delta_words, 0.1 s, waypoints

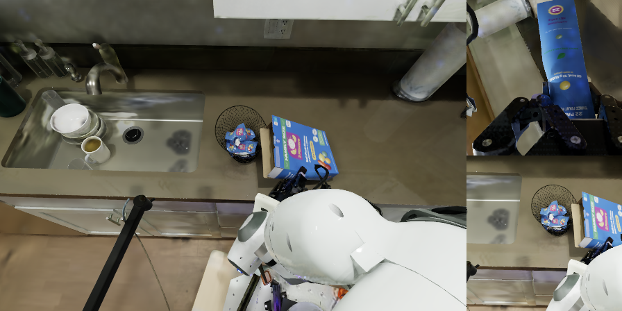R 204 723 324, 57 16 81, -43 89 13, 49. Camera 813, 0 88 47, 100 0 0

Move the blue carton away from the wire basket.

R right 17 up 5 near 34 tipnear 2 cw 13 tipright 9 close 1
